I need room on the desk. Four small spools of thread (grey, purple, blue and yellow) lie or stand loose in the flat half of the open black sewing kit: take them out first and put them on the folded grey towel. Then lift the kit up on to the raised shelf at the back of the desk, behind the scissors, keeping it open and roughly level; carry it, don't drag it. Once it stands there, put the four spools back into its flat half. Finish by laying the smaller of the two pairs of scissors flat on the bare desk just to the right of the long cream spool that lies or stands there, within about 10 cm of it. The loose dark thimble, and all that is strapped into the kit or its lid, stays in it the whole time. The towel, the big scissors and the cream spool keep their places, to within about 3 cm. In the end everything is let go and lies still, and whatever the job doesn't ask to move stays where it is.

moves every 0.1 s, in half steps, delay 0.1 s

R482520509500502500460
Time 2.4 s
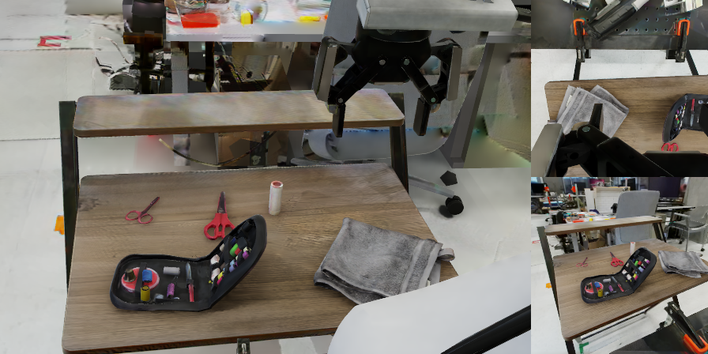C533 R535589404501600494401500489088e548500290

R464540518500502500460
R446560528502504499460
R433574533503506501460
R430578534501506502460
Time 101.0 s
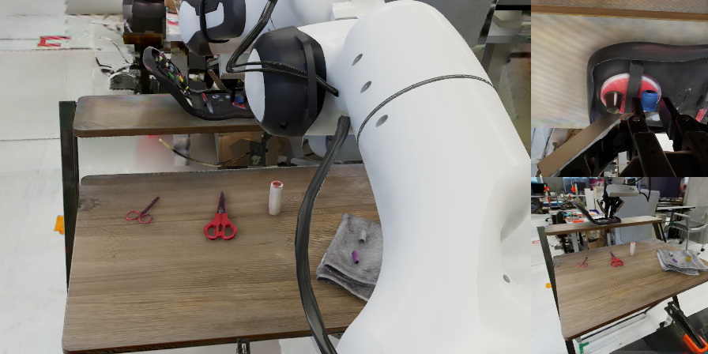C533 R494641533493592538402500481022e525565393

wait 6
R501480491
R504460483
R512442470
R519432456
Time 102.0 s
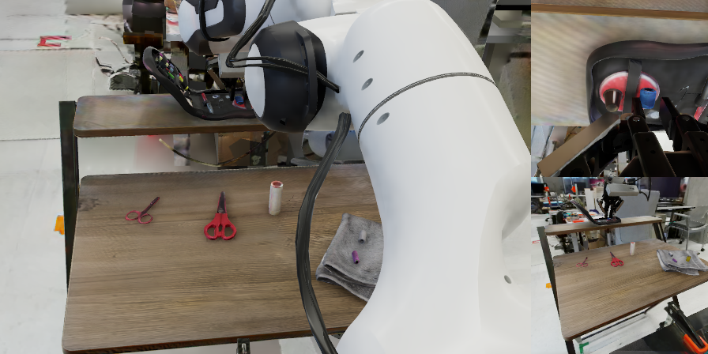C533 R494639533493592539402500481022e525562392

R531442438
R541456425
R555476411
R568490404500500500500
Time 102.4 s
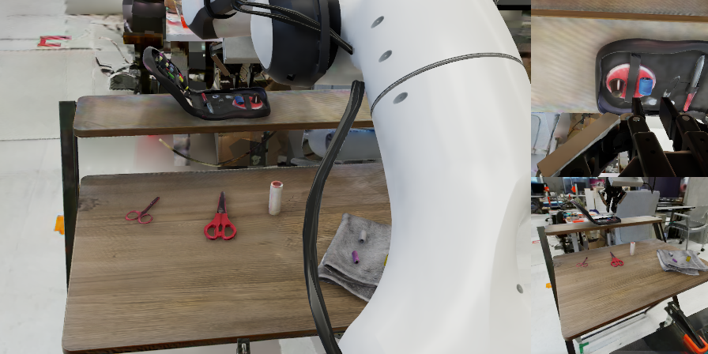C533 R496631528492592540402500482022e526549388

R564498412
R566502407502496499531
R564502406502496499531
R564502401502496499527
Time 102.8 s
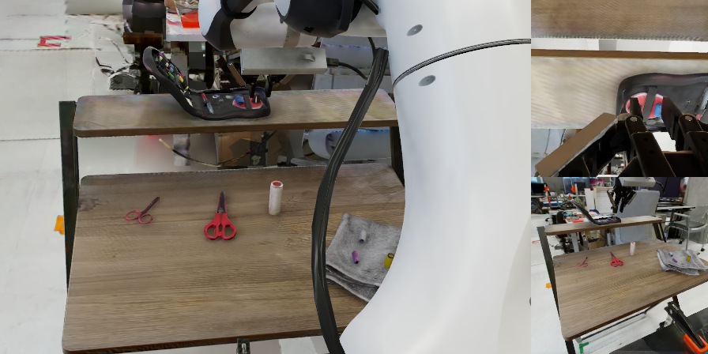C533 R505632518493591540401500483030e530535383

R548498421501496502518
R548500421501496502509
R549502423
R555508416503496503500
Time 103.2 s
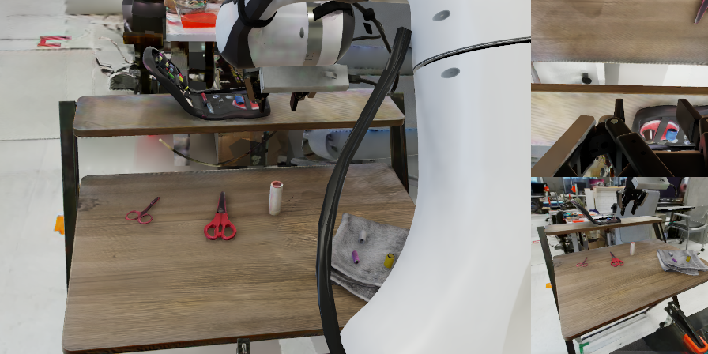C533 R512634508494591540401501483053e533527377

R543504434503496503500
R544504433505496502500
R546504430505496502500
R552508424505496502500
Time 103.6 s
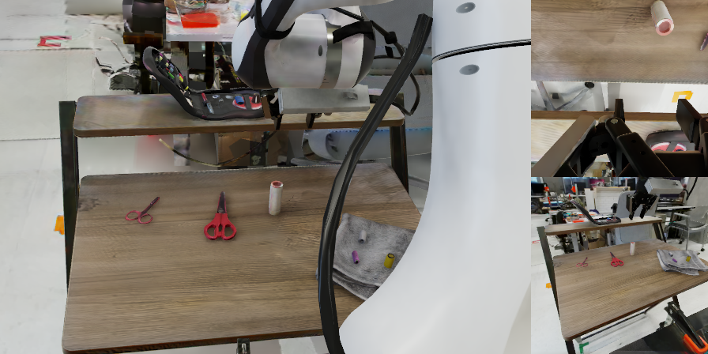C533 R519637498493591541401501483053e536521373

R543504440
R547504439
R548502436505498502500
R554506429505498502500
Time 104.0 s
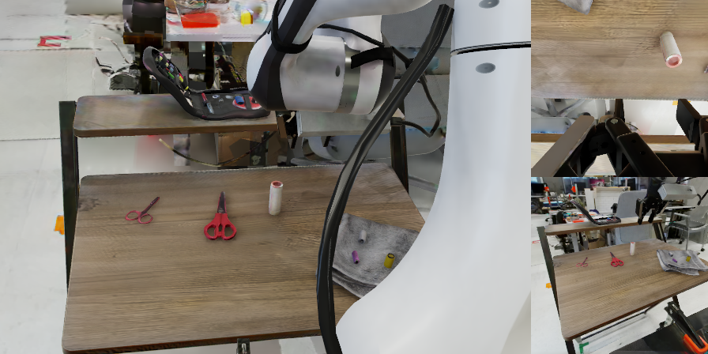C533 R526640489493590542402500483053e540517369

R543502444
R546502441
R547502440506498500500
R555504433507498502500
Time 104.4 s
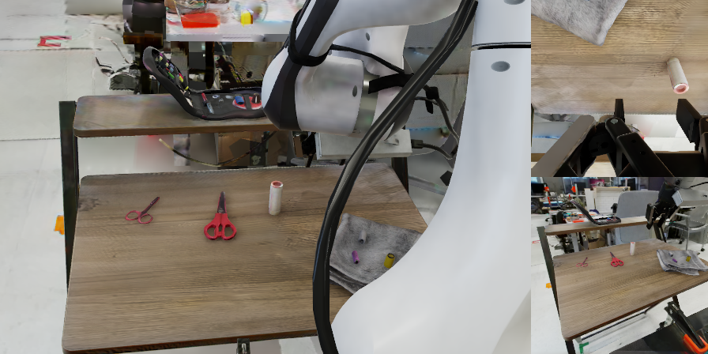C533 R532643479492590543401500483053e544515366

R546500447506498500500
R550502446
R553502443506498500500
R556506435506498500500
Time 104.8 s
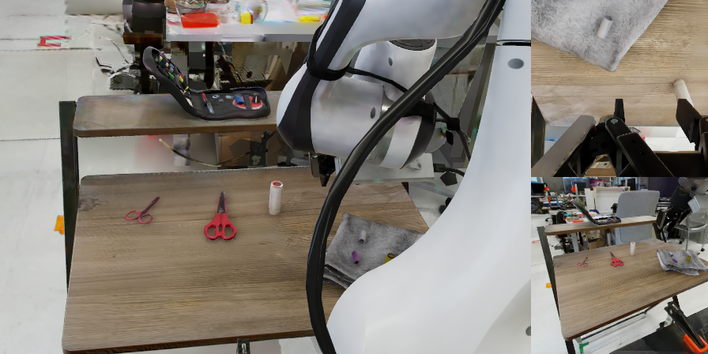C533 R538646470492589544402499483053e549513363

R547500451
R553502449
R553502449506500500500
R557504439508498499500
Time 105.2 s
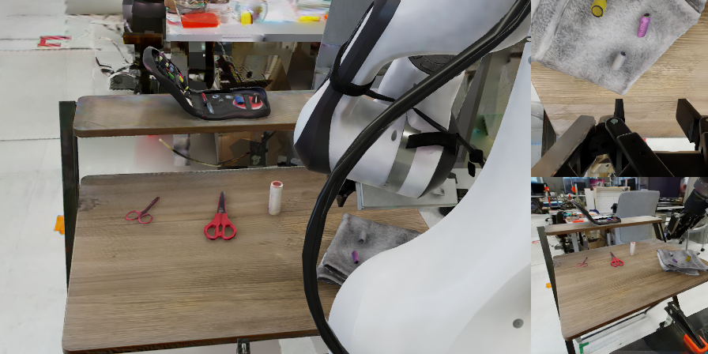C533 R544649461491589545401499483053e556512361

R549500455507498497500
R554504451506498498500
R552504452506498498500
R549504455508498499500
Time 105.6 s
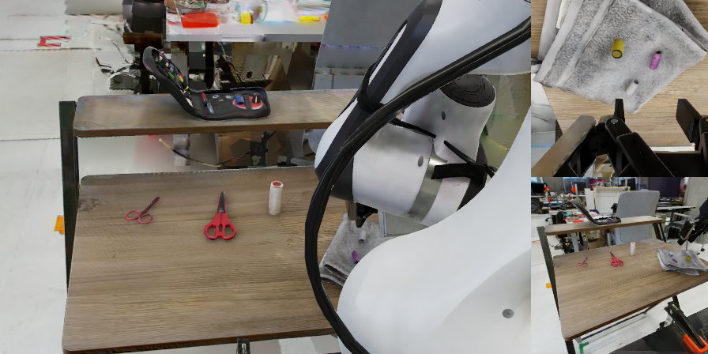C533 R551652451491588546401499484053e563511358

R551514460508498499500
R549522466508498499500
R535538490506498500500
R523548515506498500500
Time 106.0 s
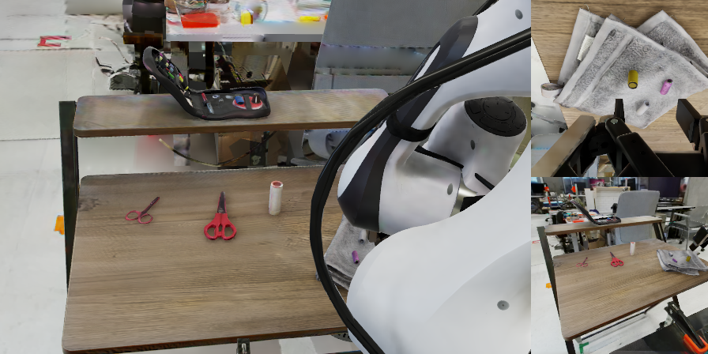C533 R557655443492588547401499484053e568512356

R513538527506498500500
R508538542506498500500
R507534551
R509532555
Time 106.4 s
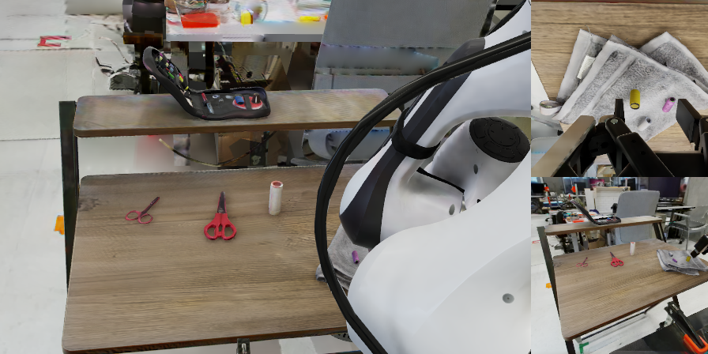C533 R558661441490588547401498483053e572516360

R510528552
R512526547
R514524542
R515524539
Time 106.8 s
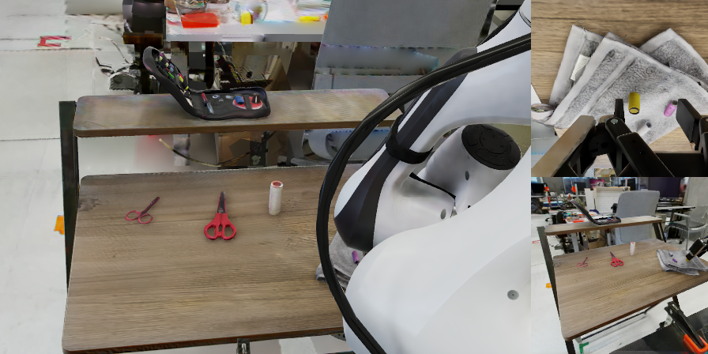C533 R556664444490587547402498482053e573520364

R515524539
R515524537
R515520537
R516514535
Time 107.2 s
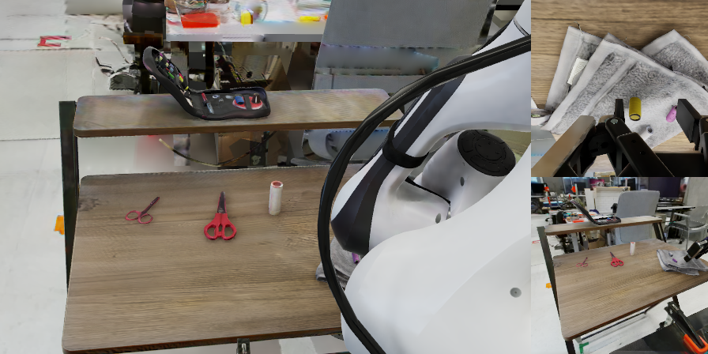C533 R556667446489587547402498482053e574522366

R517510532
R518506529
R520504529505500496500
R516504524
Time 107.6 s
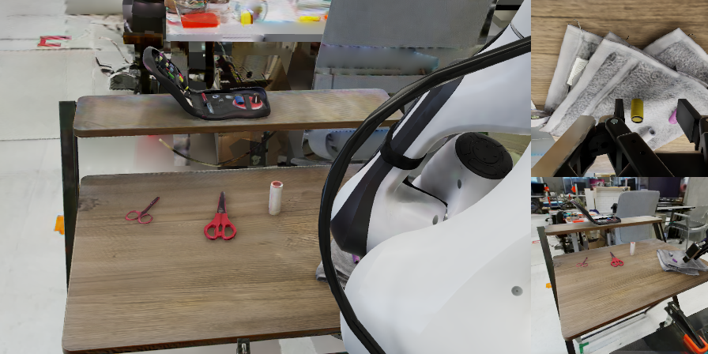C533 R556668447490587548402498482053e574524368

R508504516e493506509
R504504509e492502507
hold
R494496500
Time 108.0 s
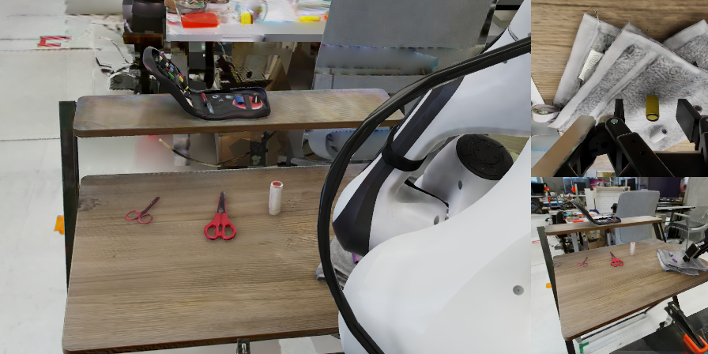C533 R559669450492587549402501482053e574525369

R495494498
R499496496
R500496496
R500496496
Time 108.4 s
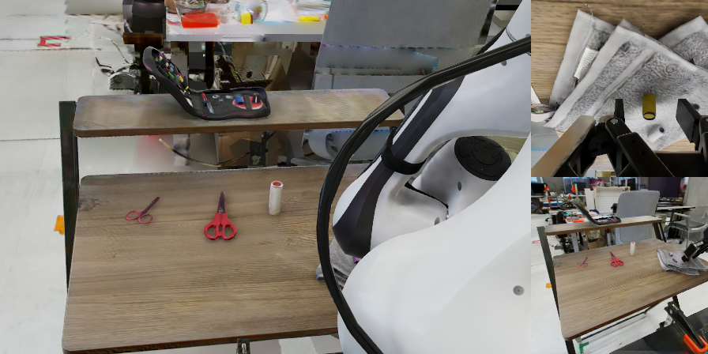C533 R558669450491586550402500482053e573525370

R500496496
R500496496
R500496496
R500496496
R500496496
R500496496
R500496496
R500496496
R501496497
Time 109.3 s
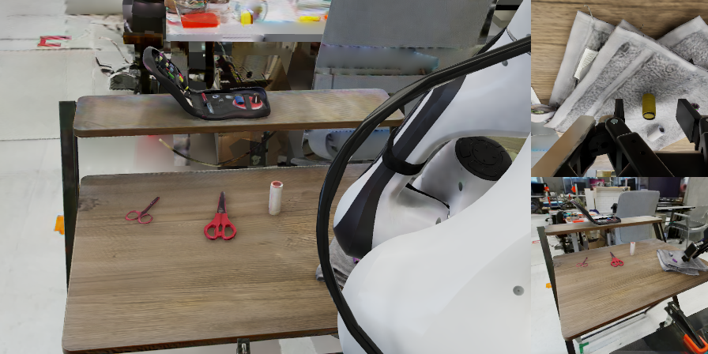C533 R558669450491586550402499482053e573525370

R501498497
hold
hold
hold
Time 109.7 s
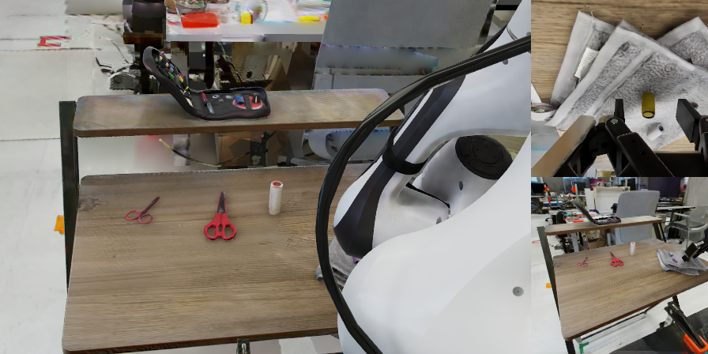C533 R558668450491586550402500482053e573524369

hold
R500502500498500501460
R500502500498500501460
R500502500498500501460
R500502500498500501461
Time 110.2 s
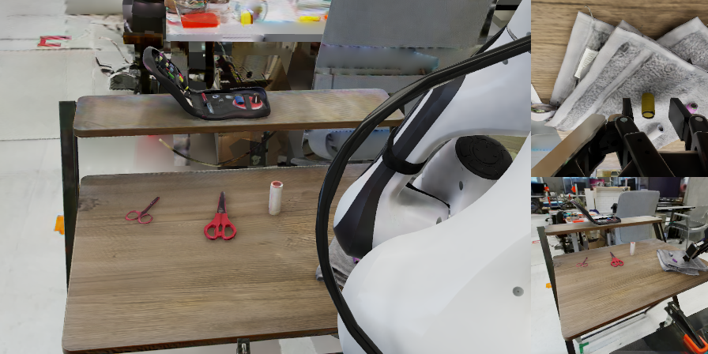C533 R558669450491586550402500482030e573524369

R500502500498500501470
R500502500498500501480
R500502500498500501488
R500502500498500501489
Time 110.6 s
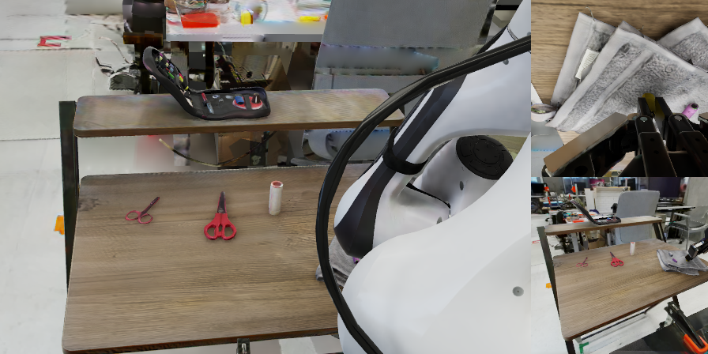C533 R558669449491587549402500482011e573524369

R499500503500500500489
hold
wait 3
R499476503
R499452503
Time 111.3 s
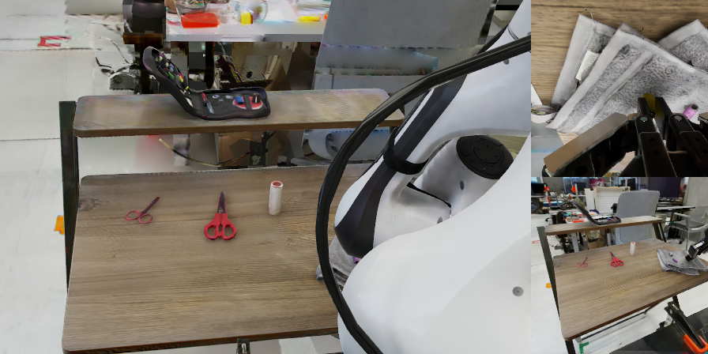C533 R558668450491587549402499482011e573523368

R496432506
R495420504
R485422506
R476430510
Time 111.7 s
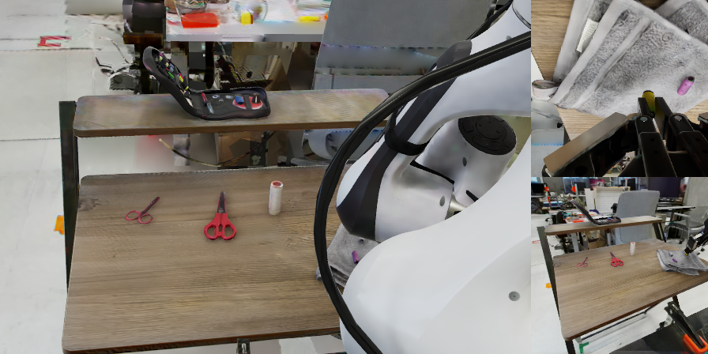C533 R557660453490586550402499483011e571519364

R461444522
R451456534
R442464549
R434468563
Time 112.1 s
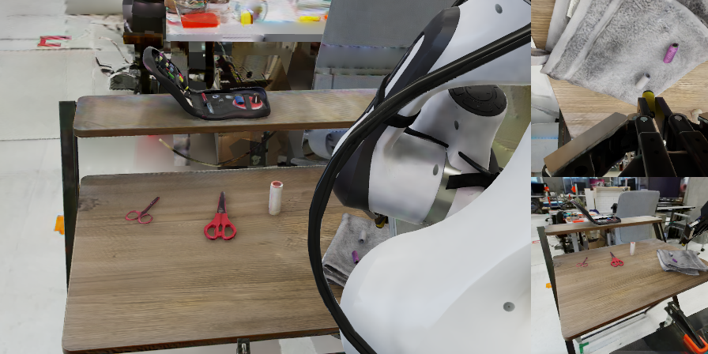C533 R552652456490586549402499482011e565513360

R436470571
R437472574
R440474576
R442474577
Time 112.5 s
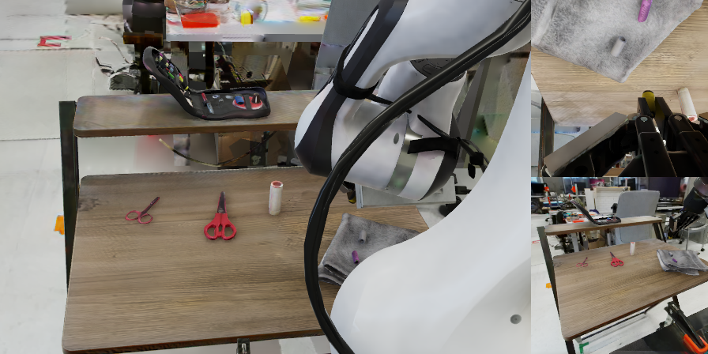C533 R542647466490586549402499481011e556512362

R462484556
R462486556
R460488557502502499490
R451486567
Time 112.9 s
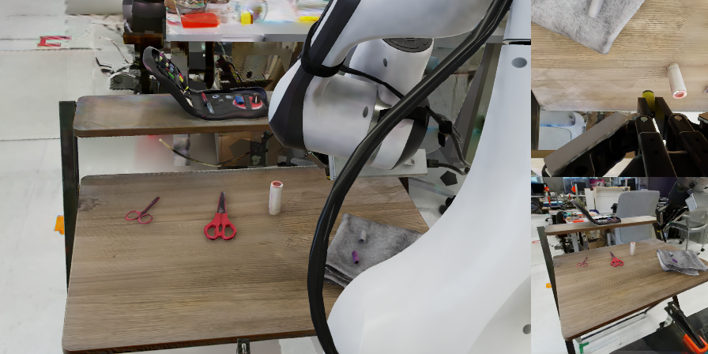C533 R534642475490586550402499482011e548513363

R460494552
R454496557
R454500563
R450498574
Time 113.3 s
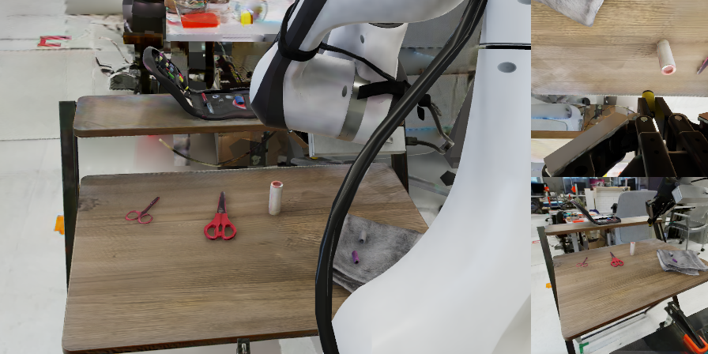C533 R526636482490586550402499482011e542513364

R460506561
R455508565
R454508570
R447506579501498497490
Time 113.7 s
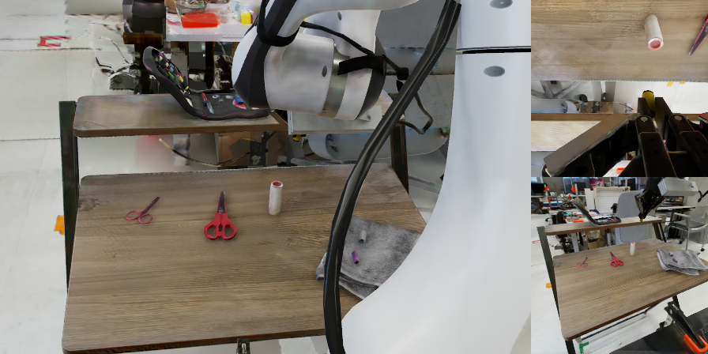C533 R519633489490586550402499482011e537515365

R459510566
R456512569
R456512573
R449508583
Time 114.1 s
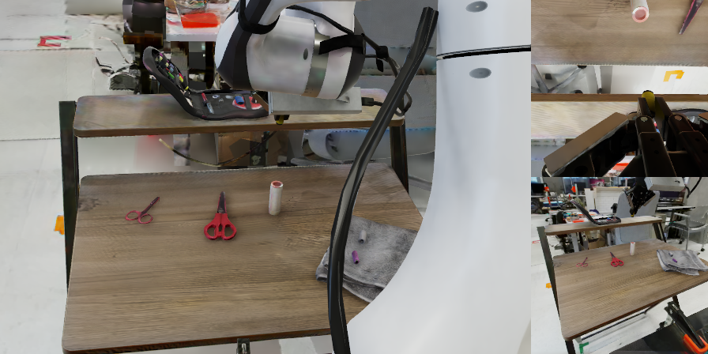C533 R512629497489586551402498482011e533517368

R459514570
R457518575
R454522580
R448522592
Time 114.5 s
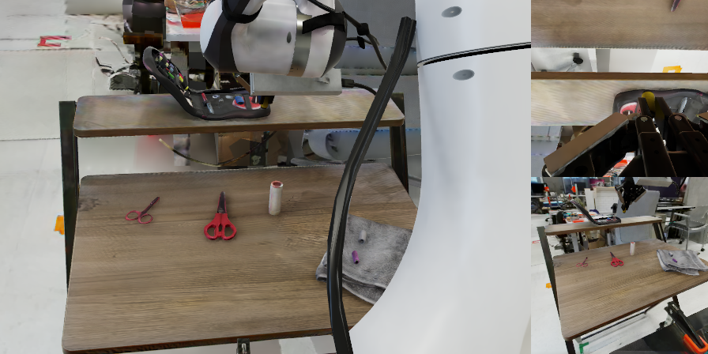C533 R505626505489586550402498482011e530521371

R459524576
R457530582
R457534588502498495490
R451536599502498495490
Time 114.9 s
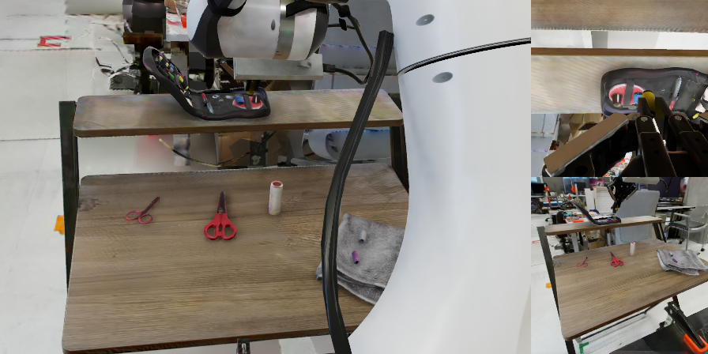C533 R499624513488586550402497482011e527527376

R461536582504498494490
R459542587504498494490
R457546592504498494490
R457544592502498495490
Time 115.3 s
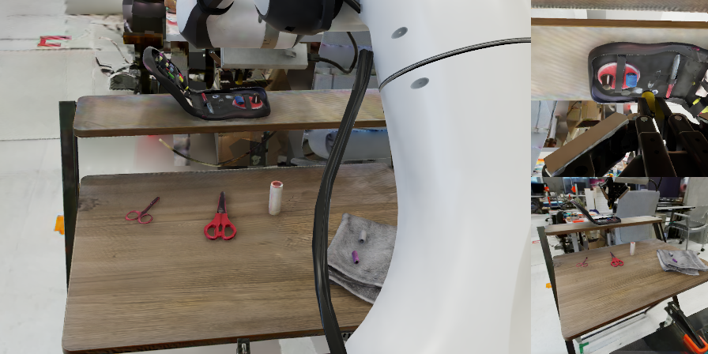C533 R494624523488586550402497482011e524536381

R455550593504498494490
R458556590504498494490
R466556572504498494490
R472566560505498496490
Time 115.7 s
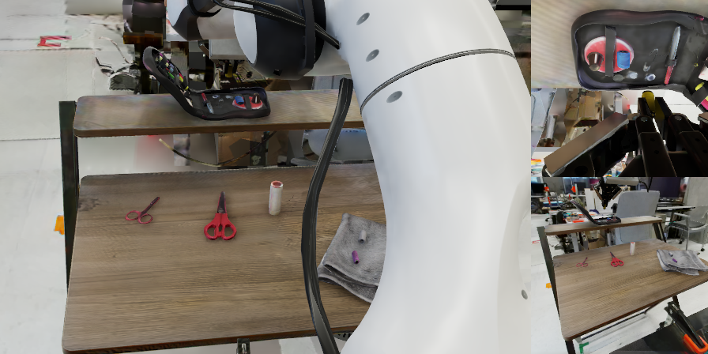C533 R489626532489586550402497482011e522548387

R479570549505498496490
R482572542505498496490
R486568536505498496490
R489564526505498496490
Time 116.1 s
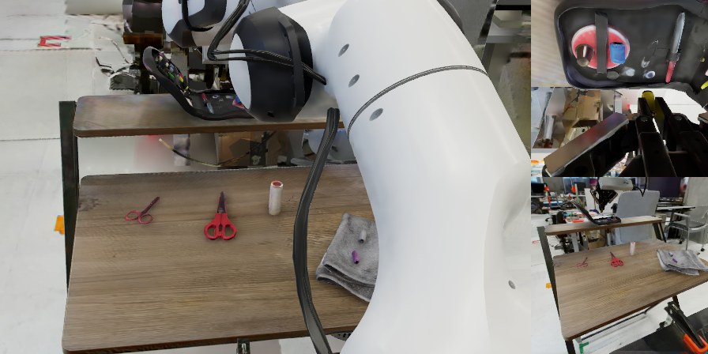C533 R486630537489586550402497482011e521560391

R492558518505496496490
R494556511505496496490
R494554507502496495490
R496554506503496497490
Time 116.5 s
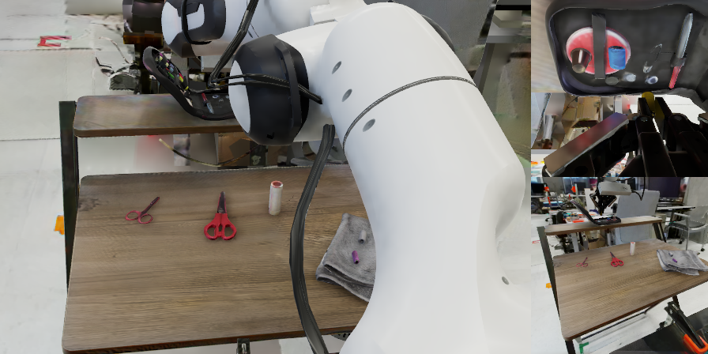C533 R485634539489586550402498482011e521566392

R496554506505498496490
R496550506505498496490
R494544507505498496490
R495538509505496496490
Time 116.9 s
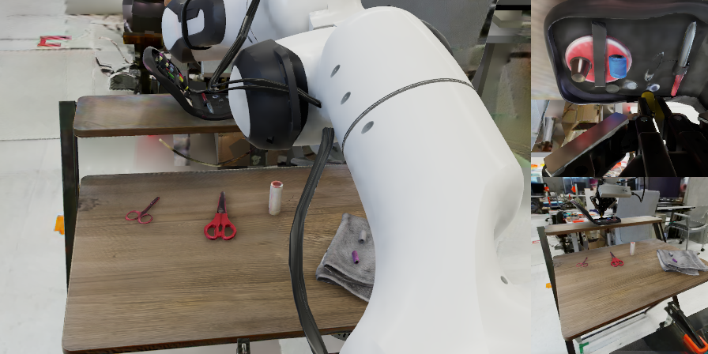C533 R486637539489586550402498482011e521567392

R495536509505496496490
R495536509505496496490
R494538507505496496490
R494536507505498496490
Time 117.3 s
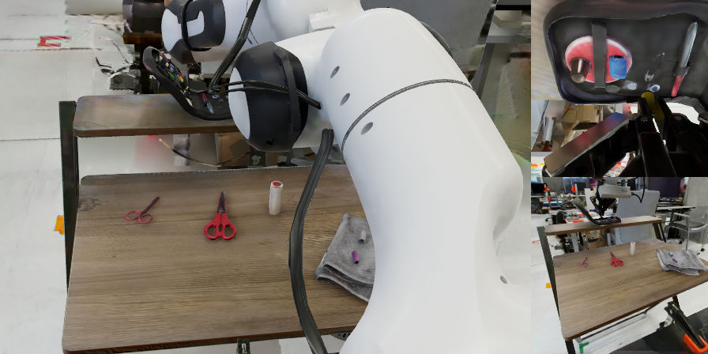C533 R486638539490586550402499482011e521568392

R494528507
R496514506
R497502503
hold
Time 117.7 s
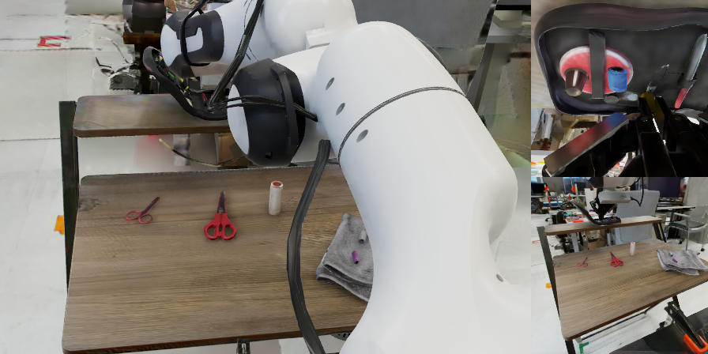C533 R485641540490585552402500481011e521572393

hold
hold
hold
hold
